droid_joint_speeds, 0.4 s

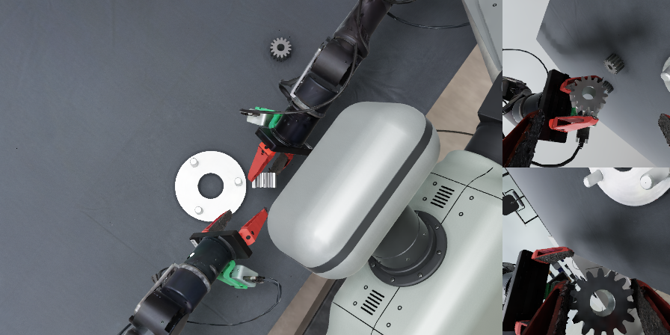R joints 7 132 -41 -39 -31 122, 252 -23 131, 0 86 -51, -48 -45 -75, 42. L joints -8 124 -38 29 27 131, 242 55 149, 0 -88 -48, 57 39 -72, 81. Camera 166 137 1205, 10 -14 -98, -81 -59 0

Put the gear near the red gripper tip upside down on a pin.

[-0.04, 0.09, 0.01, -0.27, -0.03, 0.53, 1.00, 0.10, 0.29, -0.12, 0.31, 0.08, -0.21, 0.14]
